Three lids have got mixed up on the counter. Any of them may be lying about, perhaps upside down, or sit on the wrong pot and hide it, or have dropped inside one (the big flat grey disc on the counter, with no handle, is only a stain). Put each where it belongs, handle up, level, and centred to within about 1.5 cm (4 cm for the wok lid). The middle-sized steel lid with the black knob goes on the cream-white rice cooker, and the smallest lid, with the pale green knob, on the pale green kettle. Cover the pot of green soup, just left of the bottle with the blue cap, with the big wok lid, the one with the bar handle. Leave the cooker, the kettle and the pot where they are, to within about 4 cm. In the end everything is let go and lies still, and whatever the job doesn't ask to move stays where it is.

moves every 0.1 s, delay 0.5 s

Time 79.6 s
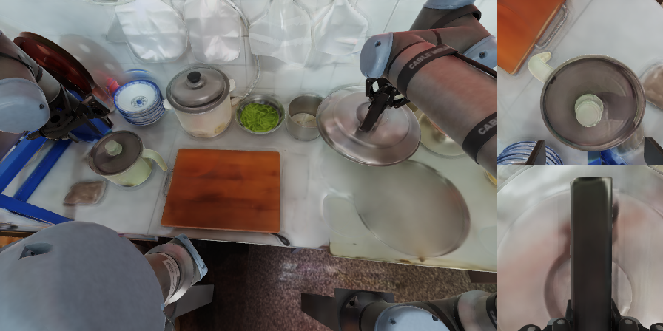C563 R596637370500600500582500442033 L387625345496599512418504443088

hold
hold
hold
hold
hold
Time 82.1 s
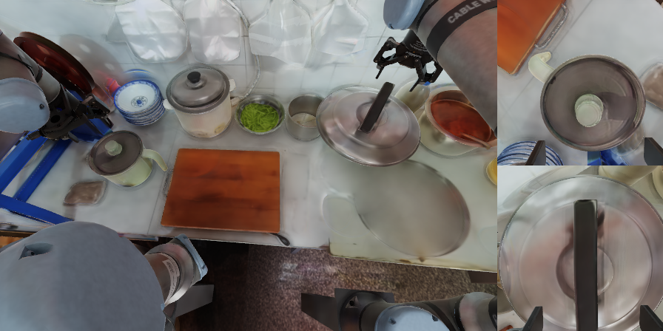C563 R597614370500600500582500442088 L387625345496599512418504443088

hold
hold
hold
hold
hold
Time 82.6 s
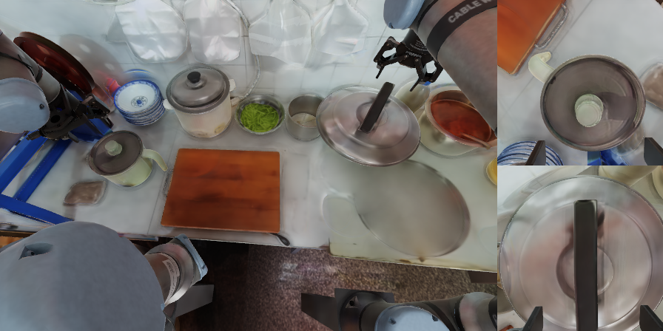C563 R597613370500600500582500442088 L387625345496599512418504443088

hold
hold
hold
hold
hold
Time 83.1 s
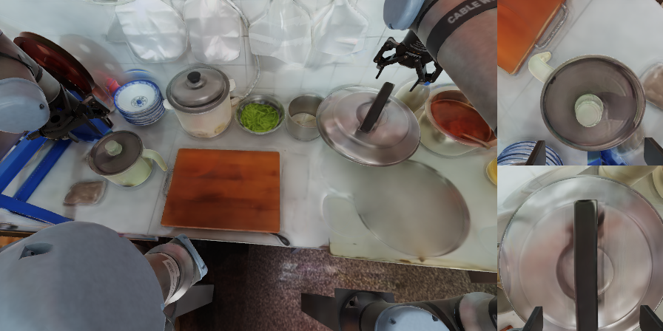C563 R597614370500600500582500442088 L387625345496599512418504443088

done
